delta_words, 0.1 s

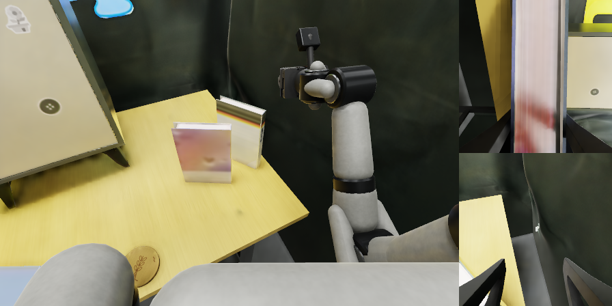R 159 294 555, -16 42 89, 98 -1 17, 52. L -481 595 -35, -44 1 90, -1 -100 1, 35. Base. Camera 614, 0 72 70, 100 0 0

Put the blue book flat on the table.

R right 0 tipaway 0 open 1 L left 3 up 3 tipleft 1 close 35
